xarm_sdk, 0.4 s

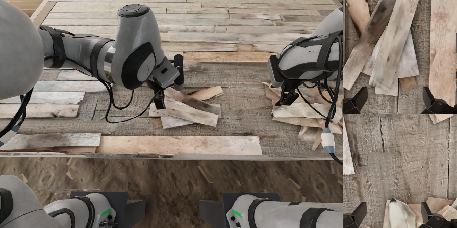R 449 -441 150, -1 -5 -100, 100 -9 0, 90. L 416 37 172, 1 -14 -99, -100 -1 -1, 90. Camera 72 4 706, 46 0 -89, 1 -100 0
right.set_servo_cartesian([448.8, -441.0, 150.1, -179.9, 2.9, 84.8])
right.set_gripper_position(850)
left.set_servo_cartesian([416.1, 37.0, 172.0, -179.3, -8.1, -89.3])
left.set_gripper_position(850)

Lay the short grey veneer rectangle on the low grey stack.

right.set_servo_cartesian([451.2, -444.8, 152.6, -180.1, 4.5, 84.8])
right.set_gripper_position(847)
left.set_servo_cartesian([438.3, -57.1, 85.5, -180.8, -4.0, -107.4])
